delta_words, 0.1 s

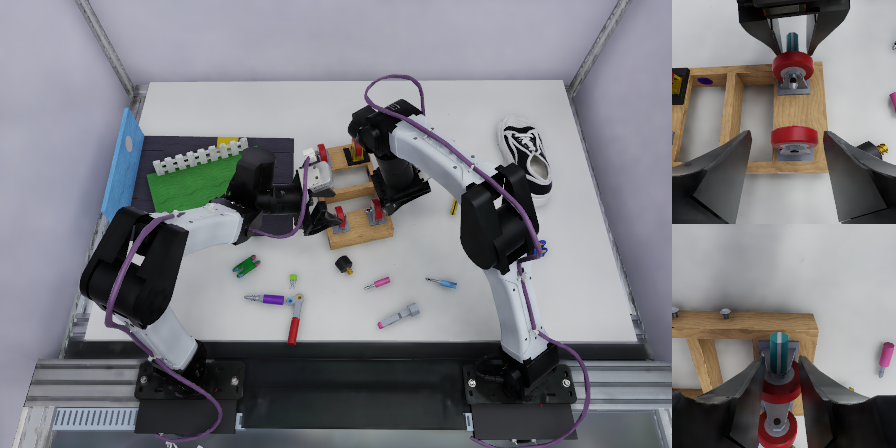R 95 871 527, 26 96 6, 27 -1 -96, 29. L -21 844 506, 92 32 23, 22 6 -97, 61. Camera 955, -2 88 48, 100 2 0

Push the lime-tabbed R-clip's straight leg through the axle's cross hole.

R right 39 up 28 away 8 tipaway 1 ccw 9 tipright 2 open 1 L left 31 down 13 near 22 tipnear 10 ccw 6 tipleft 7 close 11
